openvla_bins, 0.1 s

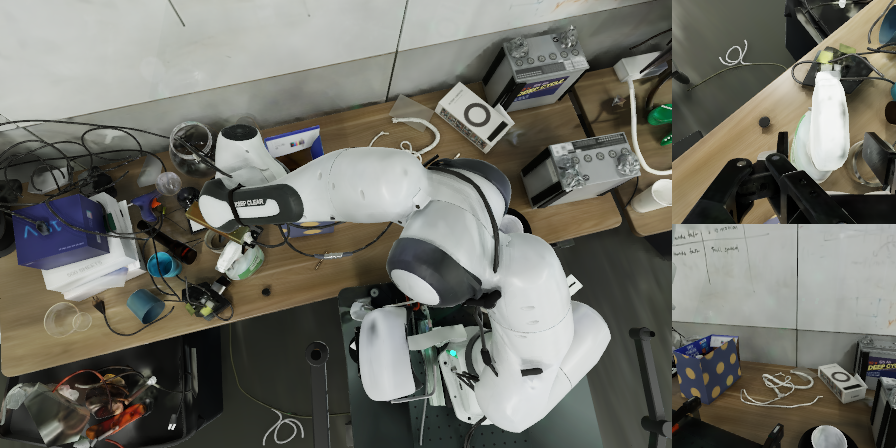R -256 50 1042, -21 66 72, -89 -43 13, 62. Camera 1309, 0 -25 -97

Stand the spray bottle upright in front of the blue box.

128 130 134 128 128 128 178
